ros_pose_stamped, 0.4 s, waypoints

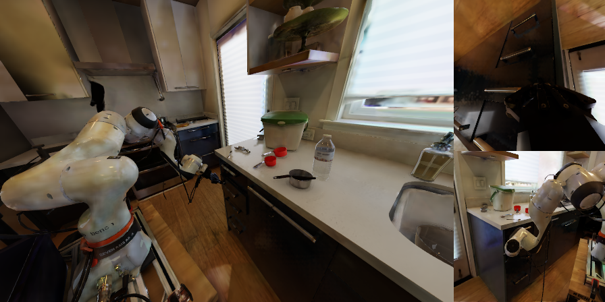R 596 148 -253, 46 -58 -67, 71 69 -10, 0. Camera 73 -478 380, 64 65 -41, 68 -73 -9
pose: {position: {x: 0.5957, y: 0.1479, z: -0.2535}, orientation: {x: 0.336, y: 0.850, z: -0.200, w: 0.352}}
gripper: {position: 0.0004}

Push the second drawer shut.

pose: {position: {x: 0.6303, y: 0.1386, z: -0.2576}, orientation: {x: 0.319, y: 0.856, z: -0.206, w: 0.351}}
gripper: {position: 0.0000}
